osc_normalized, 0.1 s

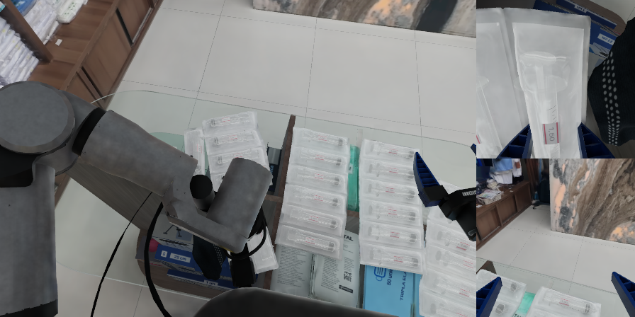R 434 -305 211, 92 30 -27, 32 -95 3, 101. L 273 56 21, 7 4 -100, -41 91 1, 36. Camera 130 20 730, 41 7 -91, 18 -98 0

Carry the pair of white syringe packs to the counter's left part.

[-0.025, 0.011, -0.023, -0.017, 0.020, 0.036, -0.88, 0.003, -0.001, 0.058, -0.003, -0.006, -0.001, 0.44]
